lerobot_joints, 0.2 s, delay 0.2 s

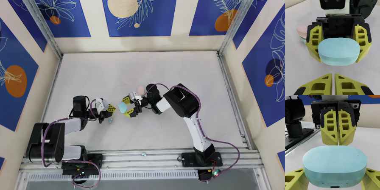R joints 38 132 59 65 -72 -5, 261 97 85, -34 94 -4, 94 33 -2, 58. L joints -2 77 17 22 62 36, 251 148 100, 34 -89 -30, -93 -36 0, 0. Camera -179 -9 961, 52 0 -86, -2 -100 -1
{"right_j1.pos": 37.5, "right_j2.pos": 131.8, "right_j3.pos": 59.0, "right_j4.pos": 65.2, "right_j5.pos": -71.9, "right_j6.pos": -5.4, "right_grip.pos": 62, "left_j1.pos": -1.5, "left_j2.pos": 77.3, "left_j3.pos": 16.8, "left_j4.pos": 22.0, "left_j5.pos": 61.9, "left_j6.pos": 35.6, "left_grip.pos": 0}

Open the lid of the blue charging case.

{"right_j1.pos": 37.5, "right_j2.pos": 131.8, "right_j3.pos": 59.0, "right_j4.pos": 65.2, "right_j5.pos": -71.9, "right_j6.pos": -5.4, "right_grip.pos": 19, "left_j1.pos": -3.7, "left_j2.pos": 81.4, "left_j3.pos": 14.5, "left_j4.pos": 35.1, "left_j5.pos": 62.9, "left_j6.pos": 28.9, "left_grip.pos": 0}
